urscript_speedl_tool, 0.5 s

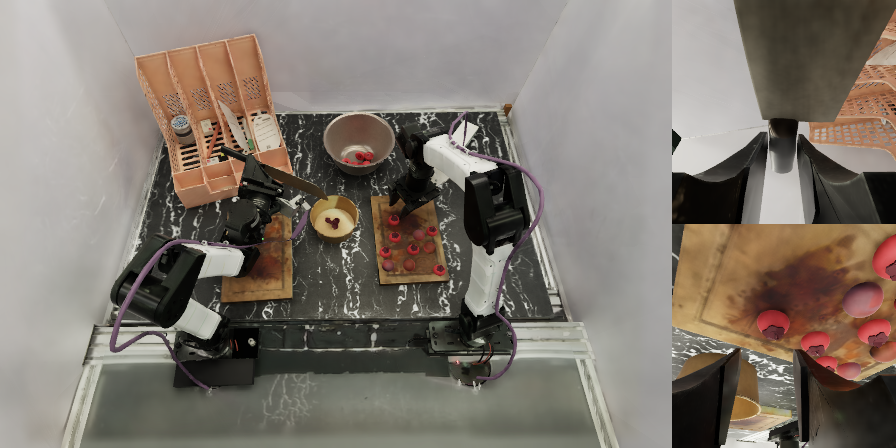R 169 899 544, 0 100 0, 54 0 -84, 42. L -206 746 576, 12 -4 99, -31 95 8, 22. Camera 971, -1 88 48, 100 1 0

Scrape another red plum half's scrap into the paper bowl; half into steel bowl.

speedl(in_tool([0.000, -0.004, 0.016, 0.02, 0.00, 0.00]), a=5) # right
rq_move(135) # right
speedl(in_tool([0.000, 0.000, 0.000, 0.00, 0.00, 0.00]), a=5) # left
rq_move(255) # left
